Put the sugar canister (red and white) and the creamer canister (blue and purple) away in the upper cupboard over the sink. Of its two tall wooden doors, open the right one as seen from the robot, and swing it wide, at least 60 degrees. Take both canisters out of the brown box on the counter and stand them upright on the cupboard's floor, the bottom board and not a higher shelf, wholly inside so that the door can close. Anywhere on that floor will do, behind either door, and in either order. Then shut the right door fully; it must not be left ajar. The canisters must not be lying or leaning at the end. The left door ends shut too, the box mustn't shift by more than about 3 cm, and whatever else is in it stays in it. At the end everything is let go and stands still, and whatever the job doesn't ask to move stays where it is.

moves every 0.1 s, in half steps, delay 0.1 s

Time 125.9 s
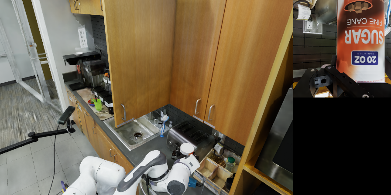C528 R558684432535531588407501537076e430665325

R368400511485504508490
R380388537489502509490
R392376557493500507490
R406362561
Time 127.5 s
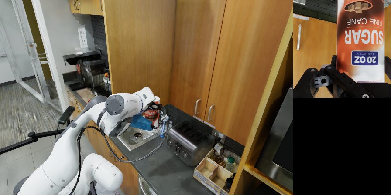C528 R505605439541544580410502545076e401655340

R398382463504516502490
R392390458504520502490
R389396456503522504490
R397414457503520504490
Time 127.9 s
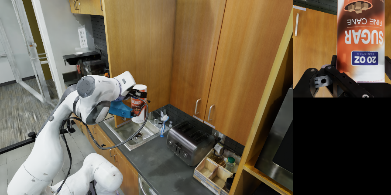C528 R488588436547544576414502552076e396654344

R409428458504518502490
R422440460506518503490
R448458465506514503490
R447464469506514503490
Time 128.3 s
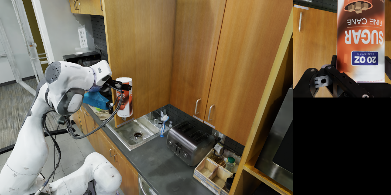C528 R474580432553545572419503558076e391654349

R441466472505514505490
R429464473505516505490
R443468475506514503490
R440470484506516501490
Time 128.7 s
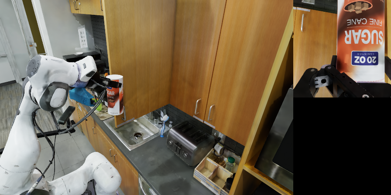C528 R464576431557545569422502563076e387654352

R438474494508516501490
R429476501508518503490
R446480499508514503490
R452482512506516501490
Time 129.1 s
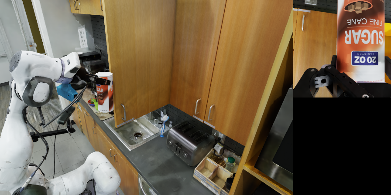C528 R452574433562545565427502568076e383655357

R461484521506516501490
R464486526508514503490
R471486524508514503490
R484486512508512503490
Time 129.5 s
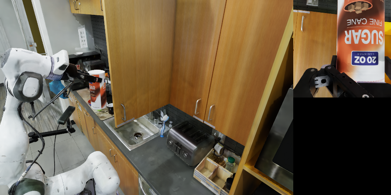C528 R443573439566544561431503572076e380655362

R493484505508510501490
R500484502508508503490
R502484500508506503490
R504484499506506503490
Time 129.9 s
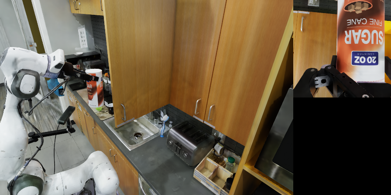C528 R438574444568544558434503575076e377655366

R506484499506506503490
R508482499506506503490
R508480499508506503490
R508480499508506503490
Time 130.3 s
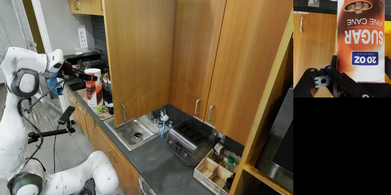C528 R437574446569544557435503576076e377656367

R511478493508506503490
R516478488508504503490
R518478484506504503490e506488499
R518478482506502503490
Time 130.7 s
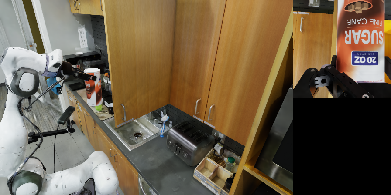C528 R436574448570544556436503577076e376656368

R518478482506502503490
R518478482506502503490
R518480482506502503490
R516484486
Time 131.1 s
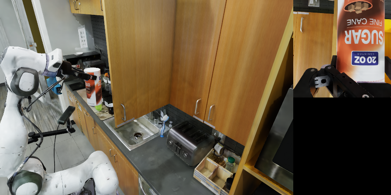C528 R437573447570543557437501577076e376655368

R511490491
R504496497
hold
hold
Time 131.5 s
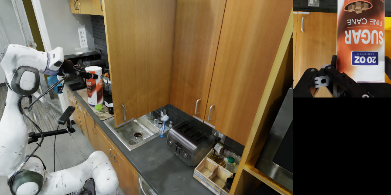C528 R438571446570543557437499578076e377654368

hold
R498504502
R498504502
hold
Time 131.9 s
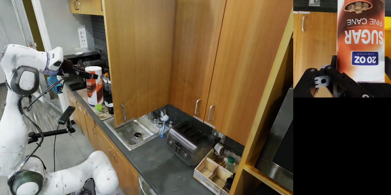C528 R438571446570543557437500578076e377654368

hold
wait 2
R501504526500504498490
R501508553500508498490
R506510579500512500490
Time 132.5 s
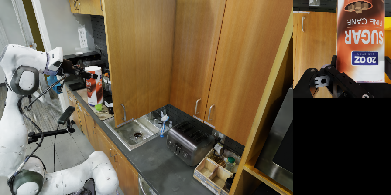C528 R437572448570543557437500578076e377653369

R516512595500514500490
R525510602500516500490
R527504576500514500490
R531504573500512502490
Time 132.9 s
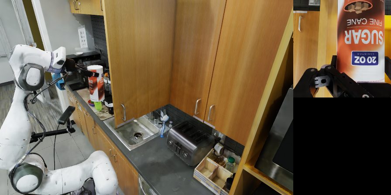C528 R437574460574542552442501581076e375652374

R533504573502510502490
R534506583502510502490
R528504568503506504490
R531506571503508504490
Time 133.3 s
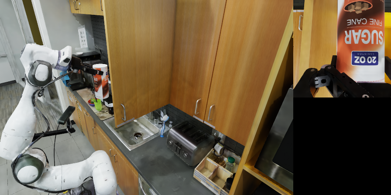C528 R442576472578542546448502585076e374650381

R537506575503508504490
R540508584504508502490
R534504567502506502490
R538506569502506502490
